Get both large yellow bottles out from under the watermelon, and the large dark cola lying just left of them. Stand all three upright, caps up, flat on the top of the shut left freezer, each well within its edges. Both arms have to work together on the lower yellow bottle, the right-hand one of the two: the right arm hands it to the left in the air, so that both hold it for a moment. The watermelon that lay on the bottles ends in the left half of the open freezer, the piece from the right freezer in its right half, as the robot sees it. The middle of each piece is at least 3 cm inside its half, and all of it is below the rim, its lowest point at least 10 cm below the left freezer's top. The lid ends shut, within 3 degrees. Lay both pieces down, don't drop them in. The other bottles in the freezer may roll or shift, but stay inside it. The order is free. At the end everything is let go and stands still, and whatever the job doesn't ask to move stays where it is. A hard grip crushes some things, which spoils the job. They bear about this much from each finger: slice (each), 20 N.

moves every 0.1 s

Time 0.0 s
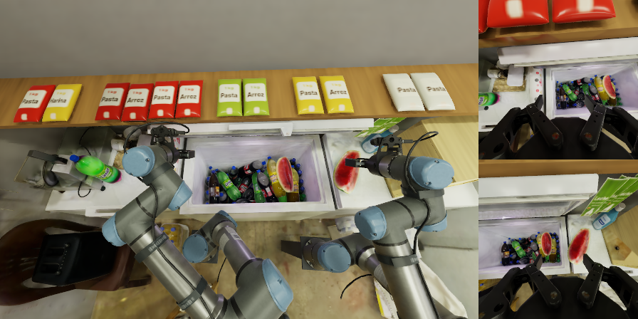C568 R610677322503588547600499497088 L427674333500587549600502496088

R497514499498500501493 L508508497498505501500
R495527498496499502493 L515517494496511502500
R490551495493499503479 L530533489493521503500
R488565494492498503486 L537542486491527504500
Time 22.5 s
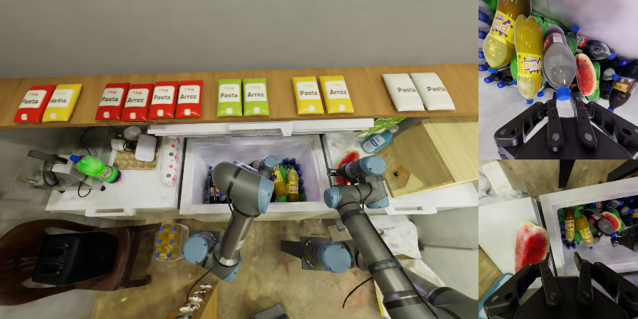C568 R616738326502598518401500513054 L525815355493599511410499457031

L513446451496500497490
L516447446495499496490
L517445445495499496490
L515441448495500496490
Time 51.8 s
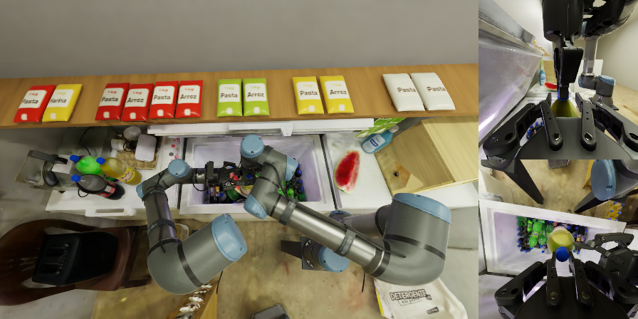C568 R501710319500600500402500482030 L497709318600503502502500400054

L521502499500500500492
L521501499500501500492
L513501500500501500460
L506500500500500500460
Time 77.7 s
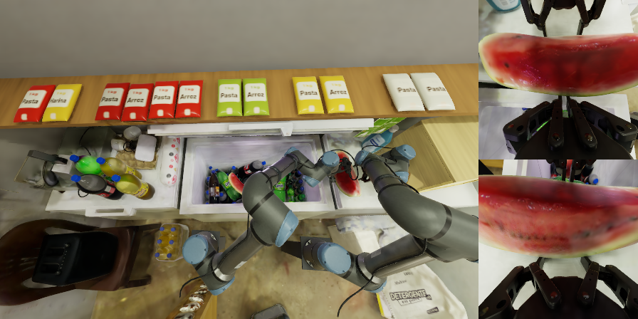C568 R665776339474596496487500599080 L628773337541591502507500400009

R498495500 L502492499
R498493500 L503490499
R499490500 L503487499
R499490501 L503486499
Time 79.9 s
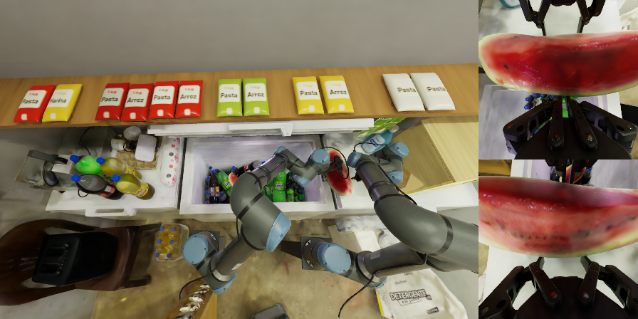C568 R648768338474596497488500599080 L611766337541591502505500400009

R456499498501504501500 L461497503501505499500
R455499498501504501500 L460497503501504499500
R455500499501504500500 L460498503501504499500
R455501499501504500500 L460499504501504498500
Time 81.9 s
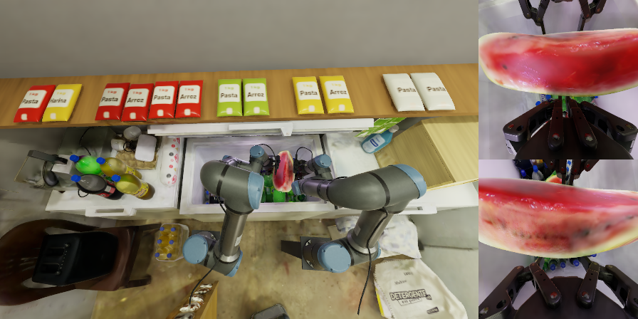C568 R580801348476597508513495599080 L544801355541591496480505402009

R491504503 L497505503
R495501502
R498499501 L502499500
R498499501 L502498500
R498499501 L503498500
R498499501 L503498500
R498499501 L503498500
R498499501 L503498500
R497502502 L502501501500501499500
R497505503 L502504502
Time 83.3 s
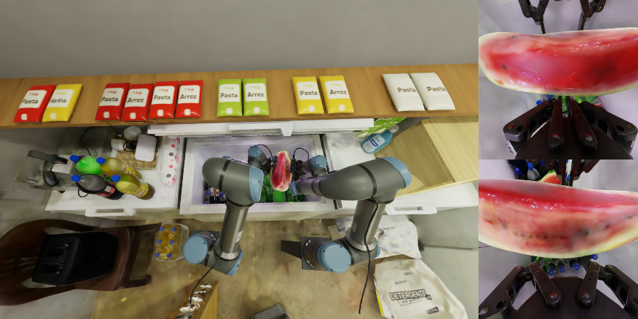C568 R578808351476597509515494599080 L542808359541591496478506403009

R492537516502503500500 L498537518501503498500
R491540517502503500500 L498541520502503498500
R491543519502503500500 L497545521502504498500
R491544519502503500500 L497546521502504499500
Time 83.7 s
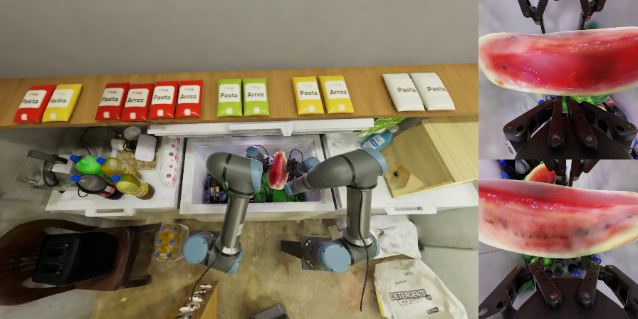C568 R575825357477597512520492598080 L540826367542591496473508404009

R491544519503503500500 L497546521501504499500
R491543518503504501500 L498545520501503499500
R492538515502503501500 L499541516501503499500
R493535512501502500500 L500537512501503499500
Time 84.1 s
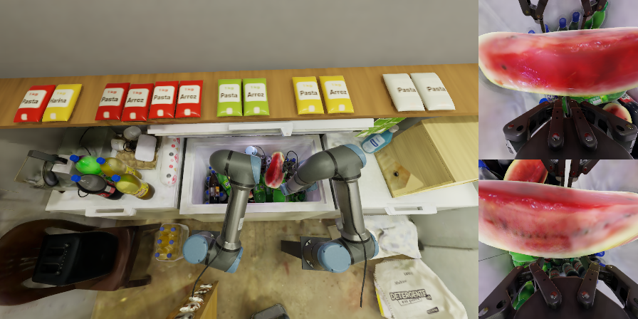C568 R573841363478596515524490597080 L538842374542591496469510405009

R495531508502501500500 L501534508501503499500
R496532506 L502533506
R497528505502501501500 L503529504501501498500
R497526504 L503527504
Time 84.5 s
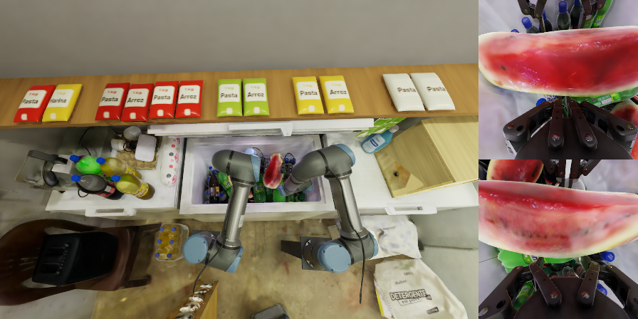C568 R573852365478596517526489596080 L538854376543590496468511406009

R497519503501501500500 L503520502501501499500
R497514503 L503515501
R497509503 L502510501
R498508503 L503509501
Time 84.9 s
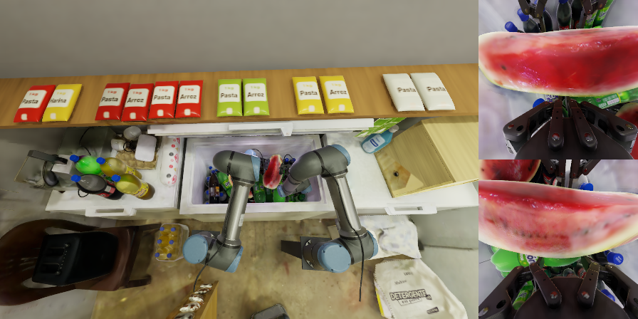C568 R573858365479596517526488596080 L538860377543590496467512406009

R497507503 L503508500
R497507503 L503508500
R498504503 L503505500
R498501502 L503502500
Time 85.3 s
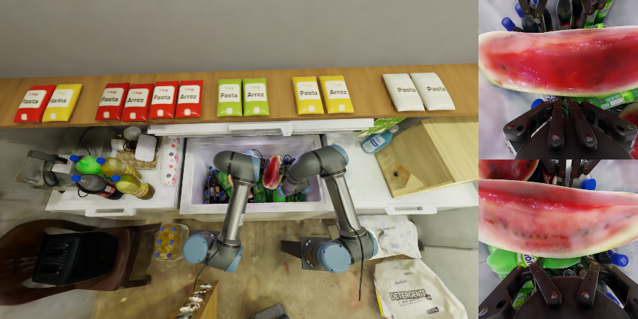C568 R573861365479596518526488596080 L538862378543590497467512406009

R497499502 L503500499
R497499502 L503500499
R498499502 L503500499
R498498502 L503500499
R498498501 L503500499
R498498501 L503500498
R500499501 L500501499
R502500500 L498502500
R505498499 L495498501
R507496498 L492495502
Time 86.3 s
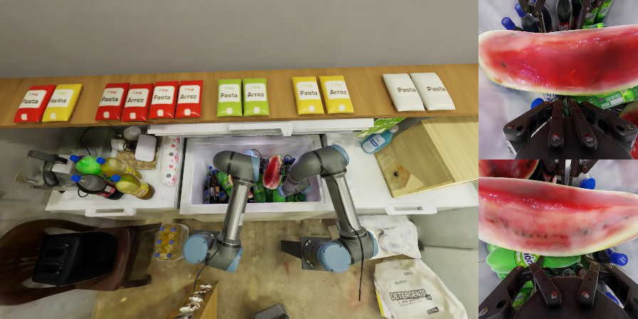C568 R574860365479596518526488596080 L537862378543590496467512406009

R508482496 L488481502
R508469495 L485470503
R508461492 L483461499
R507461491 L484461495
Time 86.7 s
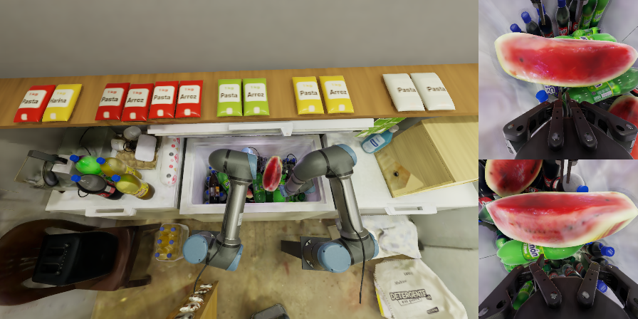C568 R576850363478596518526488596080 L532852377543590496467512406009

R505451484497498499500 L482452482498497501500
R503441479496496498500 L480443472497495502500
R501431474494494498500 L478434463496493503500
R499429471494493497500 L478431460497493503500
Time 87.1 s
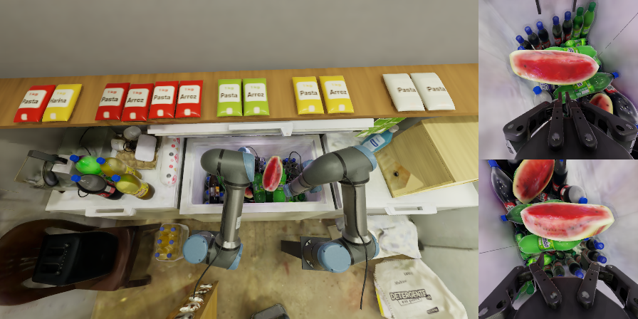C568 R577828355480597511521493598080 L524831366541591495472507404009

R497426470494493497500 L476430458497493503500
R496427470495493496500 L474430459497493502500
R494424470496494496500 L470430462497493501500
R491422468497494495500 L468430463497493500500
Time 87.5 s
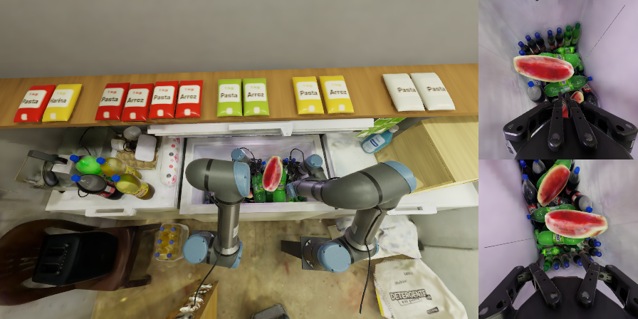C568 R575801344484599503512499599080 L514805351539592495481502402009

R487419467498494495500 L463429466498494499500
R484419467499494494500 L460429467498494498500
R482418468500495494500 L454428470499495496500
R482419468501495494500 L452429472499495495500
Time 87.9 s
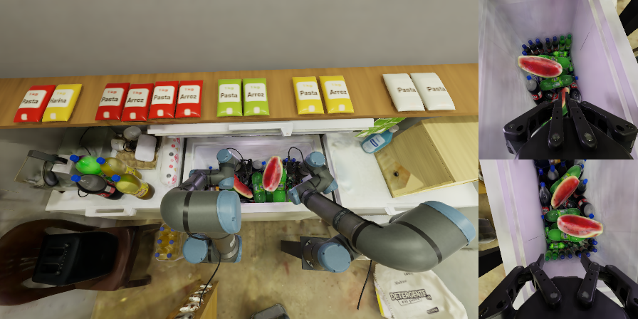C568 R570774333491600501506500600080 L501782340541591495488500401009

R480419472502496495500 L450430474500496495500
R478417475503496495500 L450430475500496495500
R476416480505497496500 L449431475500496495500
R475416483507497497500 L449431475500496494500
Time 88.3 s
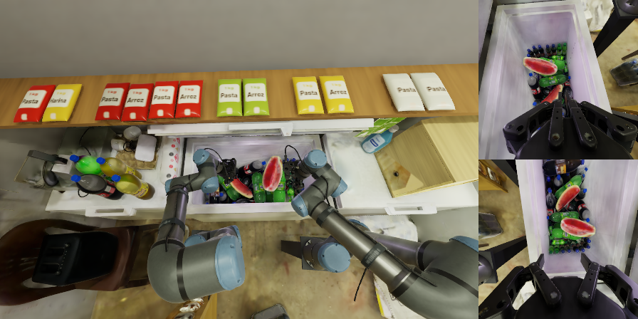C568 R561740323498600505500495600080 L480754329548587496493500400009

R473416488509498498500 L448430476501496494500
R472416491510499498500 L448430477501496495500
R470416496511500499500 L447430479500496495500
R469416498512500500500 L446431480500497495500
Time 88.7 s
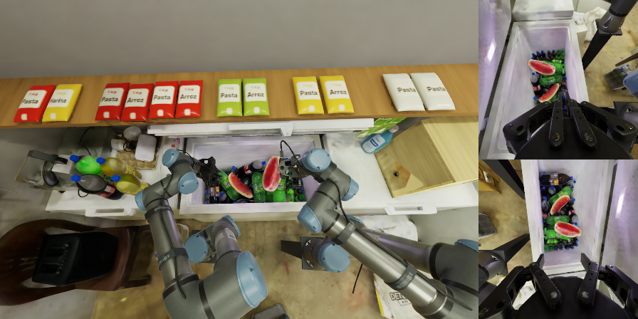C568 R551709320500598518499482598080 L461728320555584499498500400009

R469417500513500500500 L444431482500497495511
R469416500514500500500 L443432483501498496511
R468417500514500500500 L441433485500498497519
R468416500514500501500 L441434487500499496510
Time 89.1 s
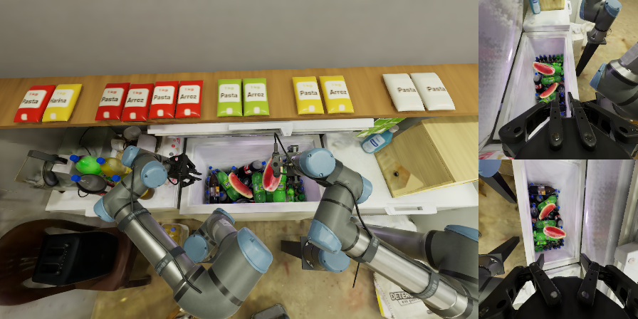C568 R541681320500594533499467594080 L442706315559581501501500400020

R466421507513500500495 L440434489500499496519
R465425515512500500495 L439435491500500496512
R464447531509500500480 L441438492500500497521
R466466543506500500485 L444441493500500497513
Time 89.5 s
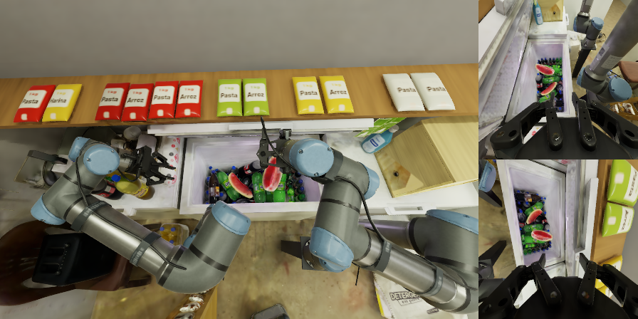C568 R526653327499588548499452588068 L418679311563578501501500400044

R469490554503500500469 L457454494501500498515
R472499556502500500483 L468467496500500498506
R479506547500500500475 L485485498500500499505
R483505538500500500490 L493494499
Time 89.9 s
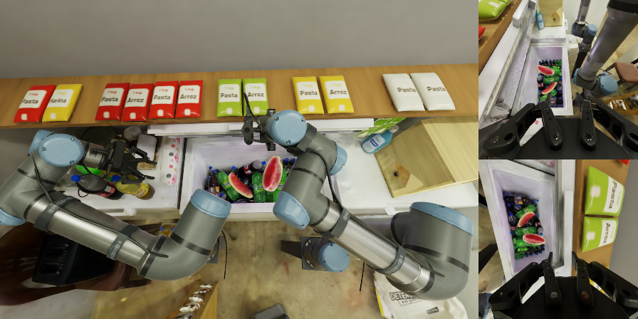C568 R516652346499587550499450587039 L407668310565576501501500400054

R492504520500500500491
R497502509
hold
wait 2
R500511507
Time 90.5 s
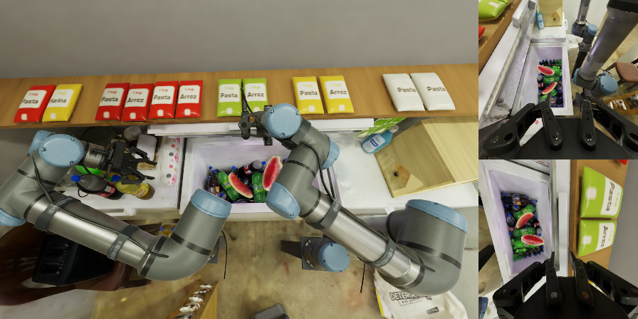C568 R515653350499587550499450587035 L407668310564576501501500400054

R500521513
R500528517
R500526516
R500523513
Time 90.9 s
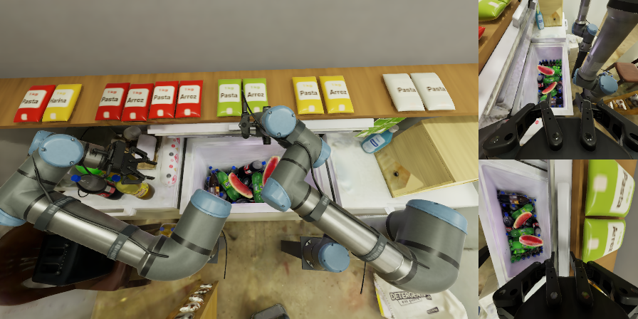C568 R515661355499586550499450586035 L407668310564576501501500400054

R499520511
R499514503
R500510496
R500507489502500500500
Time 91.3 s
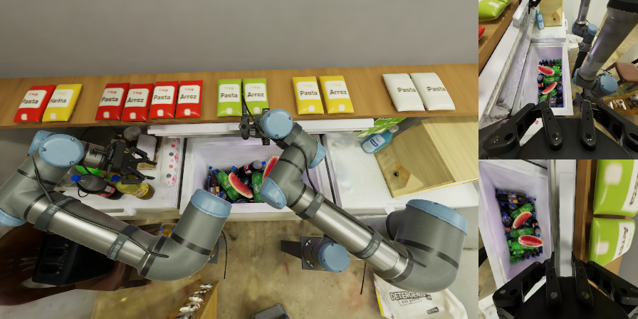C568 R515666356499586550499450586035 L407668310564576501501500400054

R500507486503500500500
R500510482504500500500
R500513478505499500500
R500519470507499500500
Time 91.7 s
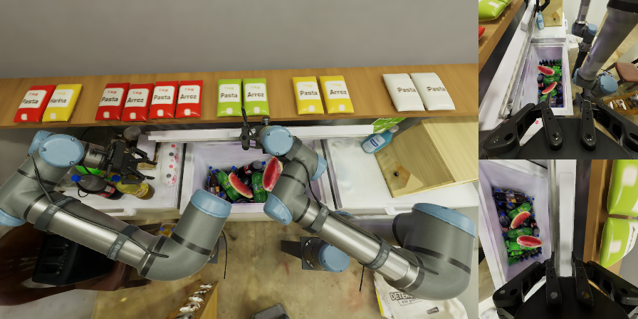C568 R515670349499583556499444583035 L407668310564576501501500400054

R500524464509500500500
R500534454511500500500
R501540448513500501500
R501547446514499501500
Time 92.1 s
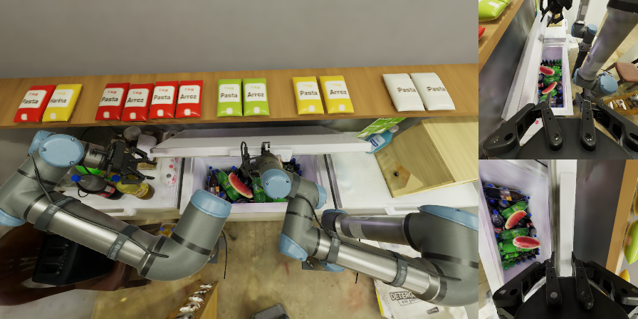C568 R515683332499574567499433574035 L407668310564576501501500400054

R501548448515500501500
R500551451514500500500
R500553453513500500500
R500555456512500500500
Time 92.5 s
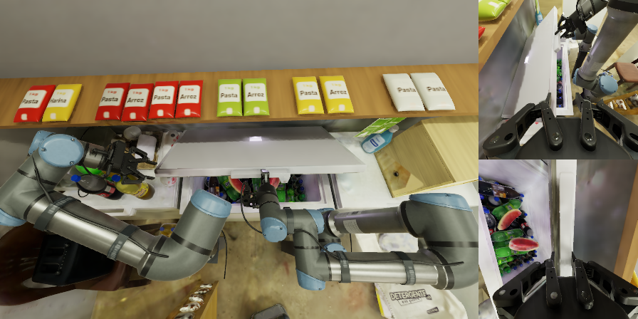C568 R516701315499561580499420561035 L407668310564576501501500400054

R501557458512500500500
R501559462512500500500
R500561464512500500500
R500564467512500500500
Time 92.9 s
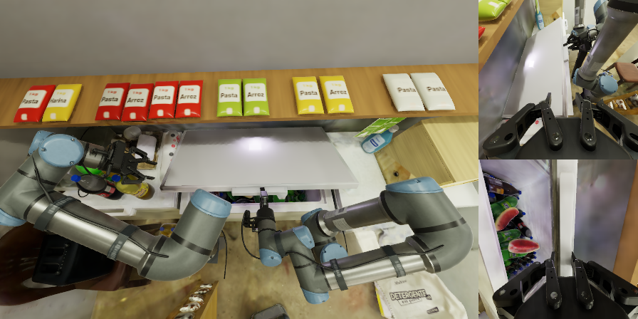C568 R516723301499548588499412548035 L407668310564576501501500400054

R500564470512500501500
R501566474512500501500
R501567476512500500500
R501565481511500500500
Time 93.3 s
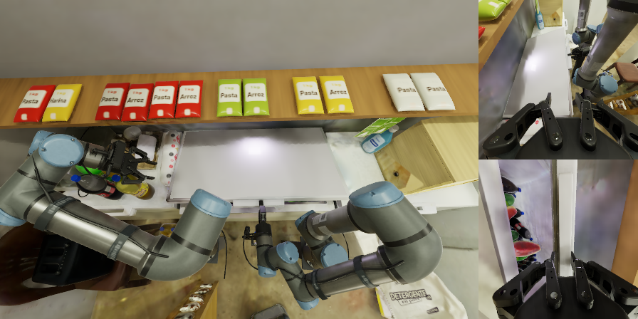C568 R516745292499535594500406535035 L407668310564576501501500400054

R501562484511500500500
R501555489509500500500
R501549491509500500500
R501540495507500500500
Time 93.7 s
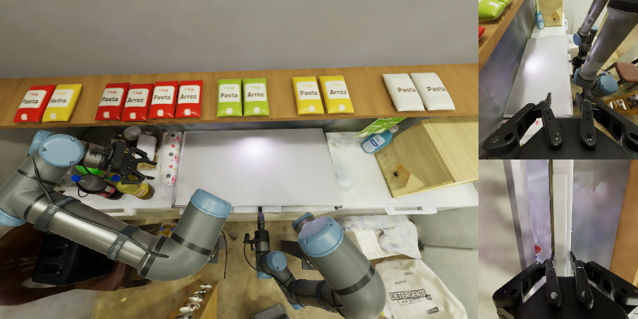C568 R516767287499522598500402522035 L407668310564576501501500400054

R501535496506500500500
R500526498504500500500
R500521498503500500500
R500515499
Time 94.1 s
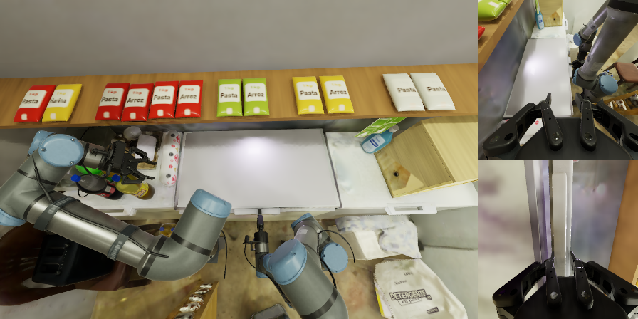C568 R516777286499517599500401517035 L407668310564576501501500400054

R500512499502500500500
R501506499
R500502499
R501500496
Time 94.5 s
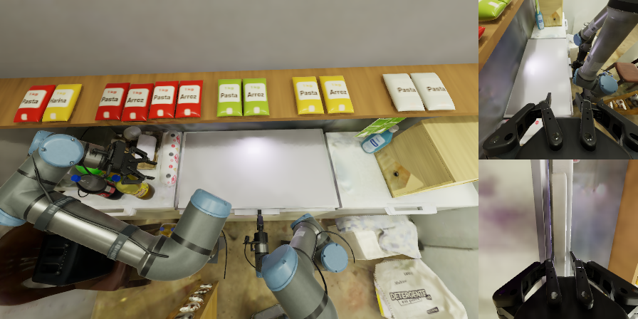C568 R516779286499515599500401515035 L407668310564576501501500400054

R501500492
R501500483
R500499477
R500499469
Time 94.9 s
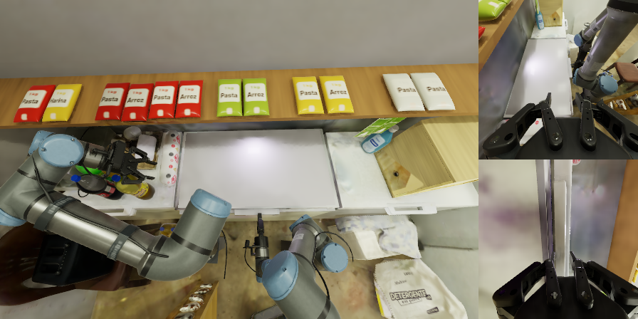C568 R516779279499515599500401515035 L407668310564576501501500400054

R500499465
R500500476
R501500490
hold
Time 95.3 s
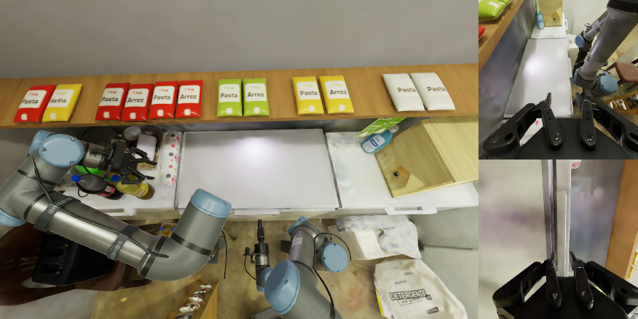C568 R516779272499515599500401515035 L407668310564576501501500400054

hold
hold
hold
hold
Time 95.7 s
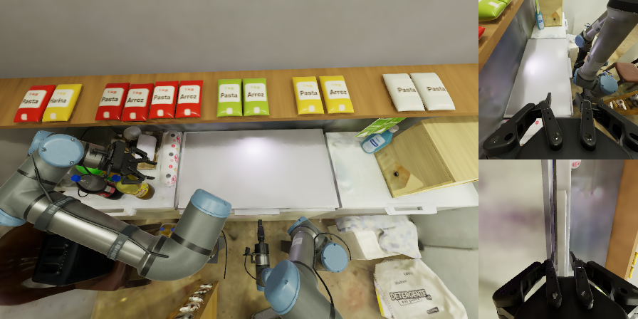C568 R516779272499515599500401515035 L407668310564576501501500400054

hold
hold
hold
hold
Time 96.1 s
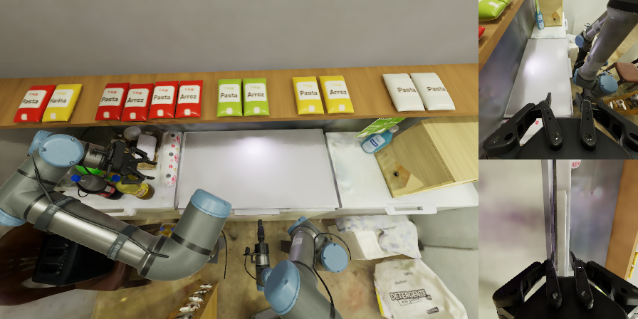C568 R516779272499515599500401515035 L407668310564576501501500400054

hold
hold
hold
hold
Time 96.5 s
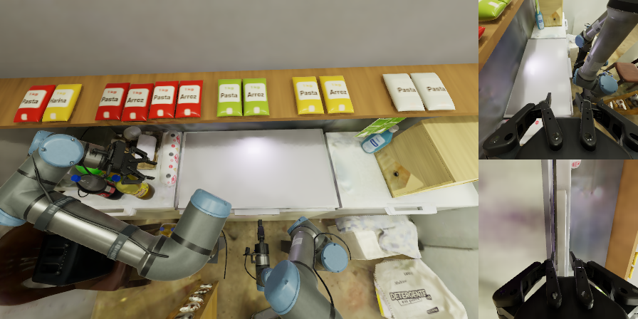C568 R516779272499515599500401515035 L407668310564576501501500400054

done
